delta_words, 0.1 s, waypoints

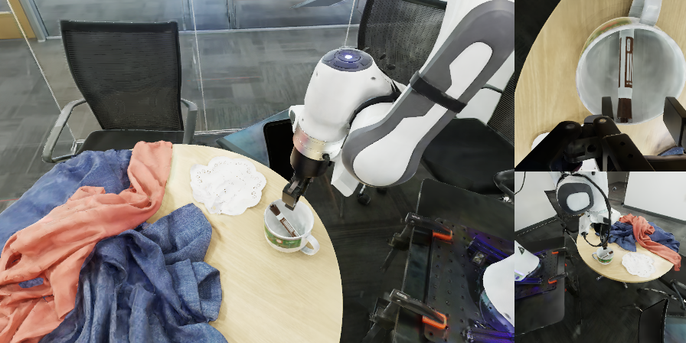R 93 560 478, -12 99 8, -54 0 -84, 45. Camera 723, 1 71 71, 100 -1 0

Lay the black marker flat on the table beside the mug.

R left 4 up 1 away 5 tipleft 1 close 1
